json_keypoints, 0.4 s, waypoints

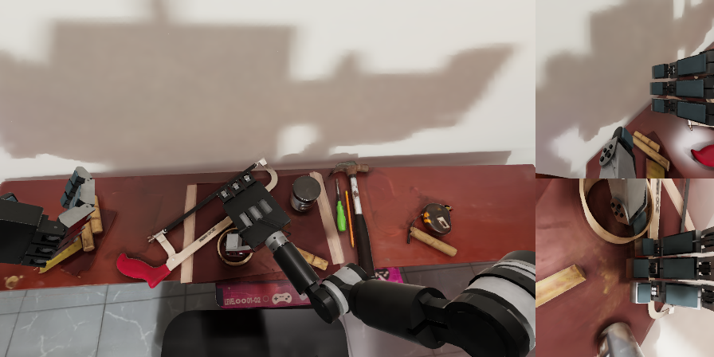R 483 51 12, 0 -7 -100, -100 7 0, 0, tips -113 -75 122, -89 -85 114, -57 -90 107, -35 -109 99. L 457 408 239, 89 27 -37, 27 -96 -5, 65, tips -111 58 136, -124 131 137, -98 149 137, -75 170 129. Base. Camera 226 22 734, 49 -6 -87, -2 -100 6
{"right": {"points": [483.4, 60.4, 131.3, 493.2, 50.7, 11.7, 473.3, 52.1, 11.6], "thumb": [-112.5, -75.2, 121.6], "index": [-89.0, -85.3, 113.8], "middle": [-56.6, -90.5, 106.9], "ring": [-35.4, -109.0, 98.9]}, "left": {"points": [350.4, 375.4, 283.2, 468.7, 367.3, 236.8, 445.7, 448.7, 241.4], "thumb": [-111.4, 58.1, 136.0], "index": [-123.5, 131.3, 136.7], "middle": [-97.6, 149.3, 136.8], "ring": [-74.6, 169.7, 129.1]}, "base": [0.0, 0.0, 0.000]}

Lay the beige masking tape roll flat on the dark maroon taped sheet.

{"right": {"points": [481.3, 62.5, 131.6, 505.9, 51.5, 12.2, 457.2, 54.8, 11.8], "thumb": [-111.6, -68.5, 128.0], "index": [-101.8, -103.0, 129.4], "middle": [-76.5, -119.6, 128.3], "ring": [-53.9, -138.2, 120.4]}, "left": {"points": [350.6, 375.3, 282.7, 468.8, 367.8, 236.6, 446.0, 448.3, 241.1], "thumb": [-111.4, 58.5, 135.8], "index": [-123.3, 131.1, 136.7], "middle": [-97.4, 149.0, 136.8], "ring": [-74.5, 169.4, 129.1]}}
